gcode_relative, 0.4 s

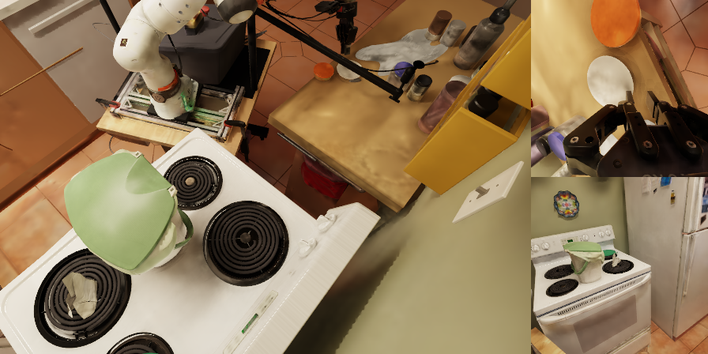R 636 324 47, 24 -44 -86, -43 75 -50, 26. Camera 572 -672 826, -11 44 -89, 97 26 1

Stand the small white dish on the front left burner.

G91 G1 X0.5 Y0.0 Z0.4 A0.0 B0.0 C0.0 S25.4
